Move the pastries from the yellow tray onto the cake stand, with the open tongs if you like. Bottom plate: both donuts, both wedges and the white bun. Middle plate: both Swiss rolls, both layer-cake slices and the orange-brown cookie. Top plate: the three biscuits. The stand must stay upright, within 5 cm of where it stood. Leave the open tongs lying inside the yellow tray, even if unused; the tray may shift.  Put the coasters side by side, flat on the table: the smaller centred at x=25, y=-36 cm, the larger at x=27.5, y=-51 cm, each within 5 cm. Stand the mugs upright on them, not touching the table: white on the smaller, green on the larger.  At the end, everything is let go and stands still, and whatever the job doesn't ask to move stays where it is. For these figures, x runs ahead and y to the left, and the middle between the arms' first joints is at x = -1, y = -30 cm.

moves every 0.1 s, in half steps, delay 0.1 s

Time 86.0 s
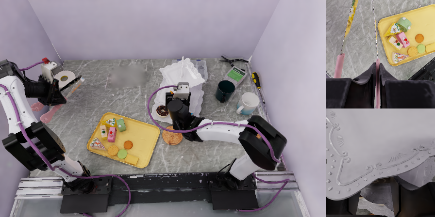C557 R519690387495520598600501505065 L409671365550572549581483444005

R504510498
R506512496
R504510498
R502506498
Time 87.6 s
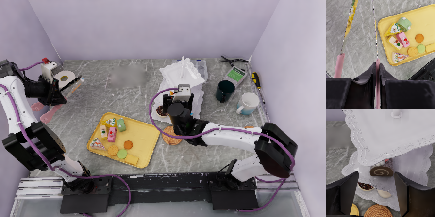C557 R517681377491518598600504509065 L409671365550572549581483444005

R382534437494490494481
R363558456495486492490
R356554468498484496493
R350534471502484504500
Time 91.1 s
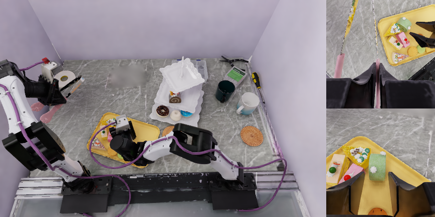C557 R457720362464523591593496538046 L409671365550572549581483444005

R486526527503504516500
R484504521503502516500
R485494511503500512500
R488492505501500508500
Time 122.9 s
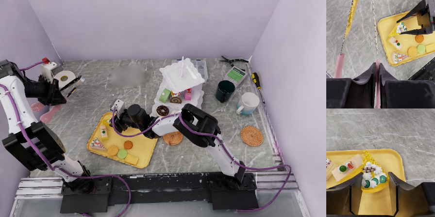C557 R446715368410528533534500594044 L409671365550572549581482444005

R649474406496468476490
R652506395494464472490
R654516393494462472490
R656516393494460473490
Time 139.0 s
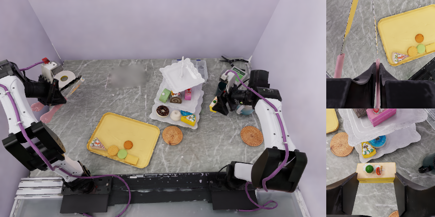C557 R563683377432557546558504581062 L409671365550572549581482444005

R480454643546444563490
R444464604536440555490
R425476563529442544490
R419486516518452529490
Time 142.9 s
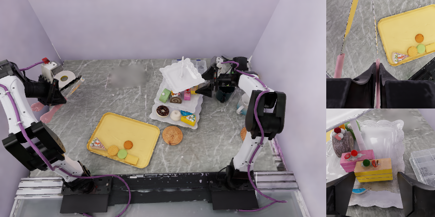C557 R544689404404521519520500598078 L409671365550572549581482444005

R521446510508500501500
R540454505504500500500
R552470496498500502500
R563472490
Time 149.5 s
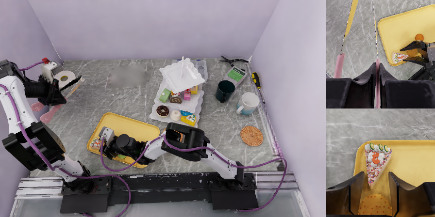C557 R434727340408526529530500595046 L409671365550572549581482444005

R490480501503500512500
R492482501503500510500
R492484501501500508500
R494486502501500508500
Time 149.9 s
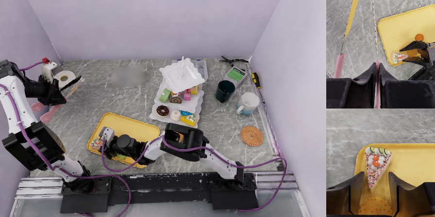C557 R433726341407523530530500595046 L409671365550572549581482444005

R494490502
R496494500
hold
hold
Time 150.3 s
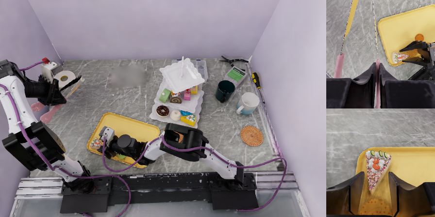C557 R433725341407520530530500595046 L409671365550572549581482444005

hold
hold
hold
R500500500500500498460
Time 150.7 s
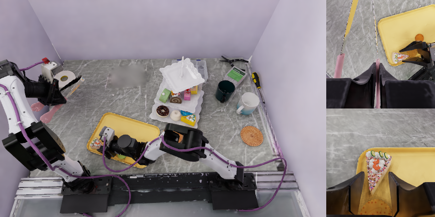C557 R432725341407519530530500595046 L409671365550572549581482444005

R500500500500500498460
R500500500500500498466
R500500500500500498477
R500500500500500498477
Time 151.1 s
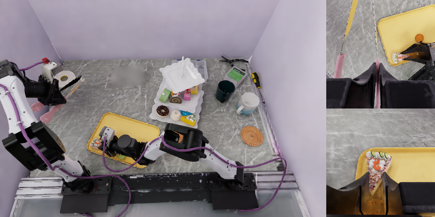C557 R432725341406519530530500595024 L409671365550572549581482444005

R500500500500500498477
hold
hold
R508472499
R516442497500500496490
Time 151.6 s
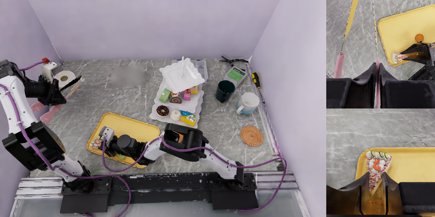C557 R432725341407520530530500595024 L409671365550572549581482444005

R558418500497502488490
R598396501493502479490
R644408500492502473490
R668434504490502467490
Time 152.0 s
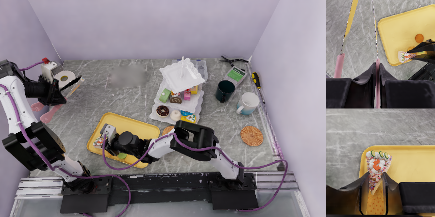C557 R439715339408526529530500595024 L409671365550572549581482444005

R686482505489502459490
R696522502486502449490
R699538494484500447490
R699540488484498447490
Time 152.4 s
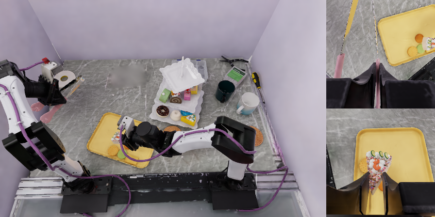C557 R464705340413540531533500594023 L409671365550572549581482444005

R699534488484496449490
R699534490484496449490
R701538490482494449490
R703542488480494448490
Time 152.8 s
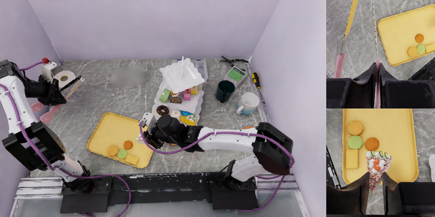C557 R490703341423556530535499594023 L409671365550572549581482444005

R703542490479494450490
R699536490479492452490
R695532494481492457490
R691526498481492461490
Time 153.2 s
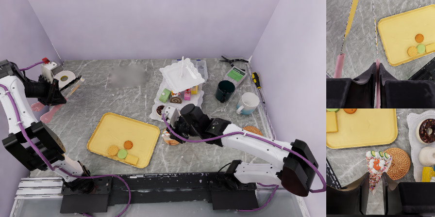C557 R521702346437571530540497592023 L409671365550572549581482444005

R684524507482496471490
R673520518483500481490
R653524541490508499490
R634530558495514514490
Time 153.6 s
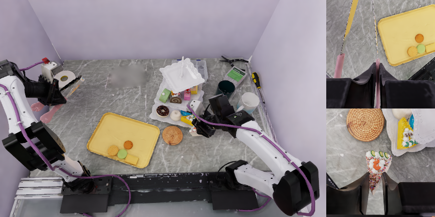C557 R547704353449580533550496587023 L409671365550572549581482444005

R592530587511508539490
R554524612528502556490
R507510629547488570490
R475502631557478574490
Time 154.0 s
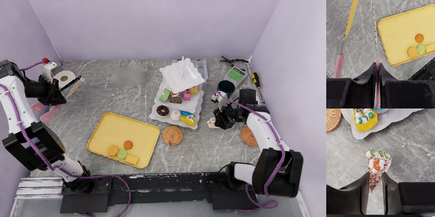C557 R567709367446573542563503577023 L409671365550572549581482444005

R458494615555474570490
R455486603554474564490
R452482583546478555490
R451482567539480549490
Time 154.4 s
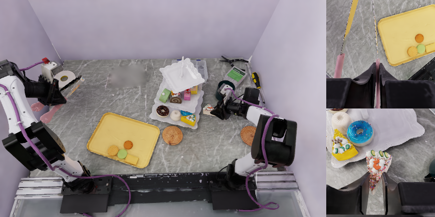C557 R564713385426545550557504582023 L409671365550572549581482444005

R450490549527484538490
R445494536522486528490
R442496528517488519490
R444498526513490513490
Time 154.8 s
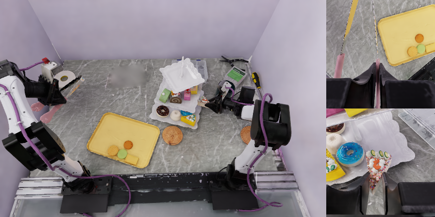C557 R558713396419527551554501584023 L409671365550572549581482444005

R463498513507492511490
R482498505503496508490
R496494502
R500496498
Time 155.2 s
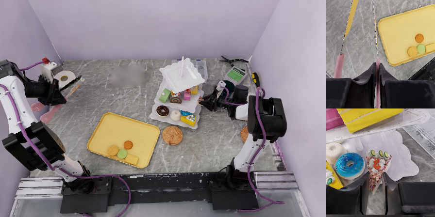C557 R552713399416522550551499586023 L409671365550572549581482444005

R498500494
R499504492
R487508511502498502490
R474512528506498500490
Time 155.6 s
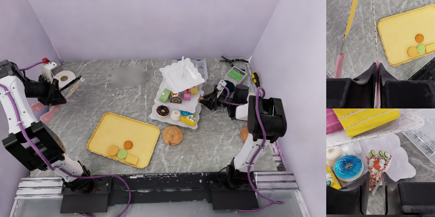C557 R552712399416521550551498586023 L409671365550572549581482444005

R464526529504498500490
R460528529504500500490
R471530518502502500490
R481534509500504500490
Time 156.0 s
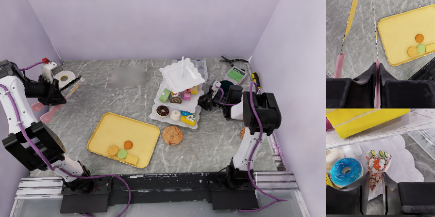C557 R547718401415520548549500587023 L409671365550572549581482444005

R491520507
R496510506
R500502504
hold
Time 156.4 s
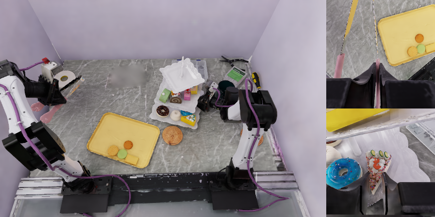C557 R545721402415520548549500587023 L409671365550572549581482444005

R500504500
R500506498
R498506498498502498519
R498506498498502498519
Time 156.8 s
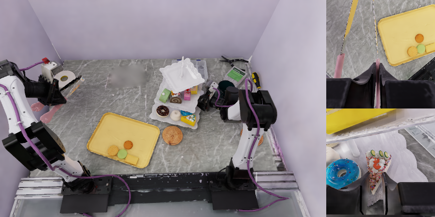C557 R545721403415520549550499587023 L409671365550572549581482444005

R498504496498500498518
R500504496
R502504496
R500504494
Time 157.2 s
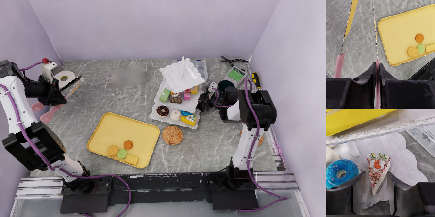C557 R545721403416520550550499586041 L409671365550572549581482444005

R502504496
R502502496
hold
hold
R500496502
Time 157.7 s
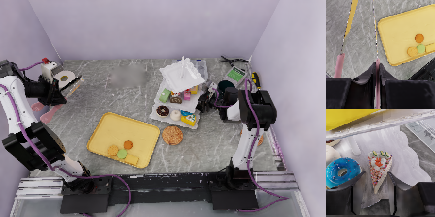C557 R545722402416521549550500586041 L409671365550572549581482444005

R500494502
R502494502
R500494502
R500494502
R500494502
R500494502
R500494502
R500494502
R500494502
R500496502
hold
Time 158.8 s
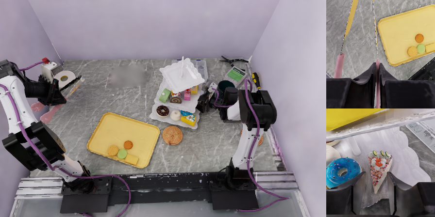C557 R545722402416521549550500586041 L409671365550572549581482444005

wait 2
R502484502
R502468502502500502500
R515466483500502502500
R528472466494502502500
R558470442490510501500
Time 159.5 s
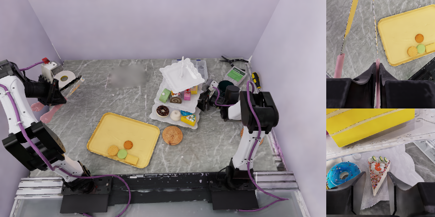C557 R545716402416520550550497586041 L409671365550572549581482444005

R581466428488516501500
R576452415486516497506
R557442408486510495506
R530436416485502491508
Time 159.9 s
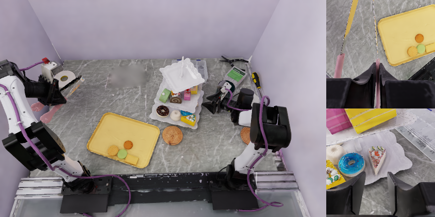C557 R558706394422520559560496580044 L409671365550572549581482444005

R514440419483498491500
R496458416473494490505
R484460413471490490500
R459458403467482486500
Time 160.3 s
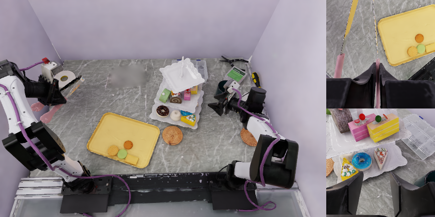C557 R560692384424525560559490580051 L409671365550572549581482444005

R441458394465478481500
R404466391464466477500
R382474389462460475500
R367496398462456473500
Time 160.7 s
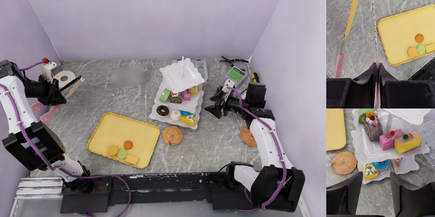C557 R549679370419534547546490588052 L409671365550572549581482444005

R366512410464458471500
R363520422472464476500
R362522436479468480500
R360528444487474485500
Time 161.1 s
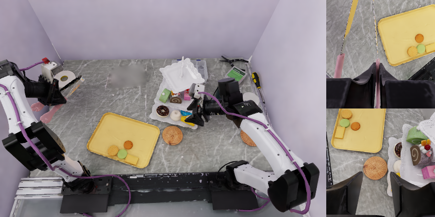C557 R525678354414548517517496599052 L409671365550572549581482444005

R353528457495478490500
R348538469500484494500
R343544477504488498500
R341554485506492500500
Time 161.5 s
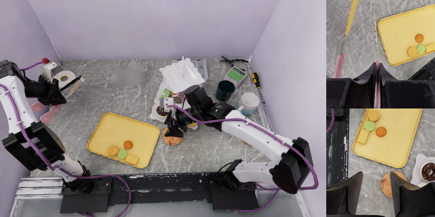C557 R504686341417555497497501600052 L409671365550572549581482444005

R336556488506494502500
R334560490508496505500
R332562490508496507500
R340566489508496507500
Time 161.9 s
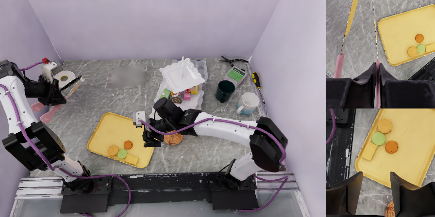C557 R482699334420559489487501599052 L409671365550572549581482444005

R347566487508496507500
R374562493508498507500
R400558497505500508500
R436550503505502508500
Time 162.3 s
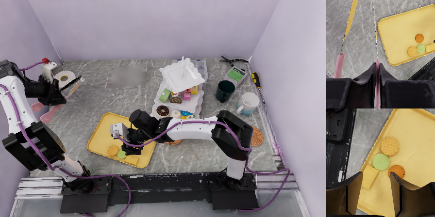C557 R464711330422561485481500598052 L409671365550572549581482444005

R455546509503504508500
R467528510503504508500
R475516506502504506500
R484512503
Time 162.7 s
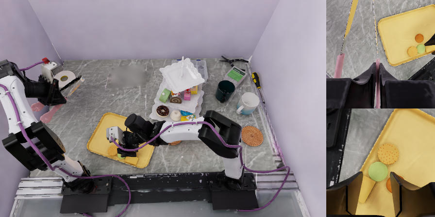C557 R459717331420559486481498598052 L409671365550572549581482444005

R488514501
R490516499
R490518499
R492516499
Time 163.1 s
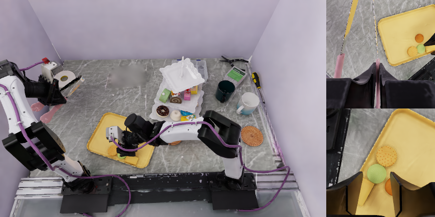C557 R458716331419558487482497598052 L409671365550572549581482444005

R494514498
R496504500
R496496502
R496494502
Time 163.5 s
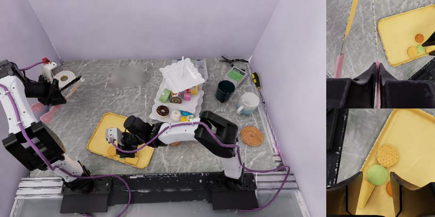C557 R457719331420559487483498599052 L409671365550572549581482444005

R498496502
R498496502
R498496500
R498496502
R498496500
R498496500
R498496500
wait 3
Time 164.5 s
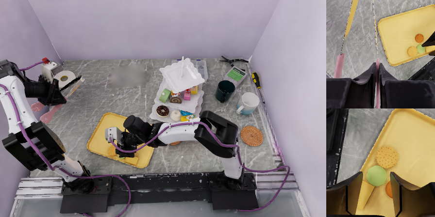C557 R457718331419558488483497599052 L409671365550572549581482444005

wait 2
R502520500500500496500
R504538502498500494500
R502550504499500492500
R500558504499500492500
R500548504
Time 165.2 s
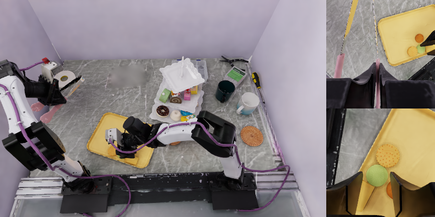C557 R457723331421560487483499599052 L409671365550572549581482444005

R498536504500500498500
R496518504
R498510504
R500506502
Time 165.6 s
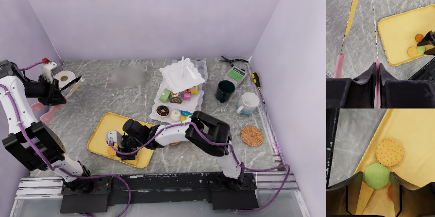C557 R457728331423562487483500599052 L409671365550572549581482444005

R500506502
R500506502
R502506502
R502508502
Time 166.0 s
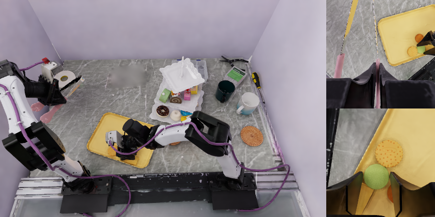C557 R457728331422561487483500599052 L409671365550572549581482444005

R502508500
R504508500
R504506500
R504504500
